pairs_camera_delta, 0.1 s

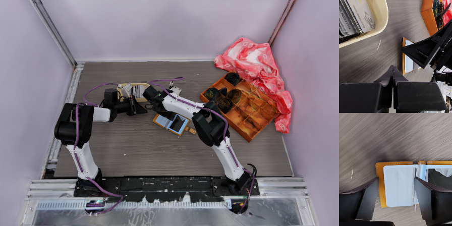R -20 -2 1082, 19 0 98, 87 47 -17, 72. L -130 -14 1076, 80 -17 57, 56 -12 -82, 0. Camera 966, -2 -49 -87

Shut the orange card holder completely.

R: position x=+4 y=+3 z=-5 rotation rx=+3.1 ry=-9.5 rz=+4.2 grip=-2 | L: position x=+0 y=+0 z=+0 rotation rx=+0.0 ry=+0.1 rz=+0.0
